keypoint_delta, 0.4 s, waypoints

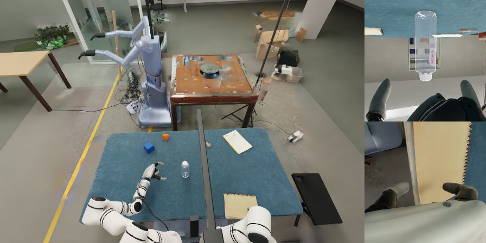R 376 1198 290, 7 85 52, 13 -53 84, 56, tips 4 91 131, -4 140 140, -16 84 83, -30 82 72, -46 85 63. L -153 1100 543, 93 24 26, -27 0 96, 92, tips 25 69 142, 32 150 143, 36 81 84, 45 81 68, 59 83 57. Camera 1236, -2 74 67, 100 3 0

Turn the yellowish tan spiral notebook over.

R499538507503503495505495507t500500500i500499500 L500500500499500505502500495t500501500i500500500
